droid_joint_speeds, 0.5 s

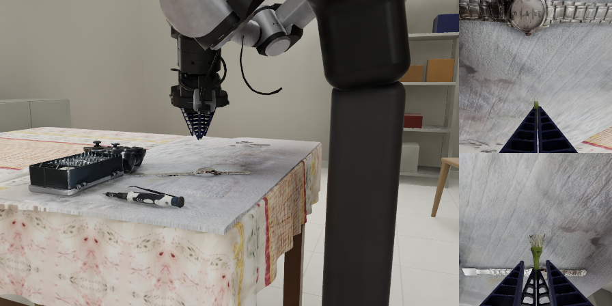R joints -61 -21 54 -87 -62 88 38, 311 42 78, -8 16 -98, -87 -50 -1, 27. L joints -36 43 -46 -122 46 84 -98, 298 63 73, 13 -23 -96, 87 49 0, 4. Camera -90 860 196, 36 -92 -18, -93 -37 0

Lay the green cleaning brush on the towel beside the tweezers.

[0.12, -0.21, -0.10, -0.39, 0.06, 0.16, 0.63, 0.74, 0.19, 0.10, 0.06, -0.16, -0.14, 0.05, -0.34, 1.00]
